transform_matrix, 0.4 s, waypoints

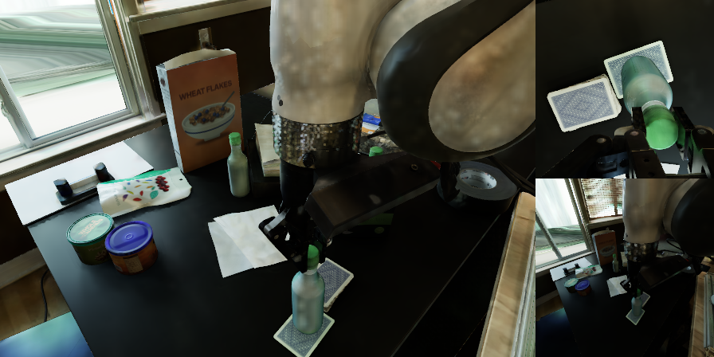R 345 236 180, -1 1 -100, 37 93 1, 26. Camera 198 505 534, 50 -63 -59, -80 -60 -3
matrix: -0.929 0.370 -0.014 0.345 0.369 0.929 0.011 0.236 0.017 0.005 -1.000 0.180; gripper: 0.026

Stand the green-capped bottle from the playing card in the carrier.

matrix: -0.916 0.400 -0.001 0.342 0.400 0.916 0.004 0.217 0.002 0.003 -1.000 0.323; gripper: 0.000
